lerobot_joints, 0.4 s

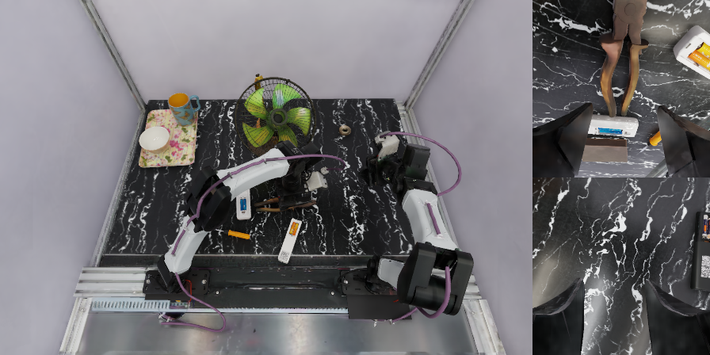R joints -13 68 42 -15 -27 -24, 327 -313 140, 77 28 -57, 38 -92 5, 60. L joints -54 127 111 -69 3 26, 258 -27 75, 2 -10 -99, -98 -17 0, 70. Camera -176 9 951, 51 2 -86, 1 -100 -2
{"right_j1.pos": -13.4, "right_j2.pos": 67.5, "right_j3.pos": 42.2, "right_j4.pos": -14.9, "right_j5.pos": -27.2, "right_j6.pos": -24.1, "right_grip.pos": 60, "left_j1.pos": -53.5, "left_j2.pos": 127.0, "left_j3.pos": 111.3, "left_j4.pos": -69.5, "left_j5.pos": 2.7, "left_j6.pos": 26.4, "left_grip.pos": 70}

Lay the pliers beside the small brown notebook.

{"right_j1.pos": -13.2, "right_j2.pos": 67.6, "right_j3.pos": 41.5, "right_j4.pos": -14.1, "right_j5.pos": -27.1, "right_j6.pos": -23.8, "right_grip.pos": 59, "left_j1.pos": -54.8, "left_j2.pos": 133.2, "left_j3.pos": 118.9, "left_j4.pos": -76.5, "left_j5.pos": 0.4, "left_j6.pos": 28.7, "left_grip.pos": 70}
